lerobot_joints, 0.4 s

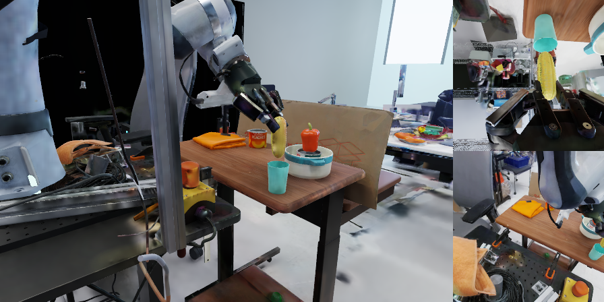R joints 12 12 -27 -141 -84 141 140, 460 -248 147, 12 -74 -66, 99 16 0, 27. Camera 17 -674 268, 56 78 -28, 81 -58 0
{"j1.pos": 11.9, "j2.pos": 11.6, "j3.pos": -27.5, "j4.pos": -141.3, "j5.pos": -83.7, "j6.pos": 141.4, "j7.pos": 140.4, "grip.pos": 31}

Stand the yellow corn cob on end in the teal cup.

{"j1.pos": 11.5, "j2.pos": 18.2, "j3.pos": -27.2, "j4.pos": -138.9, "j5.pos": -86.2, "j6.pos": 144.1, "j7.pos": 145.6, "grip.pos": 0}
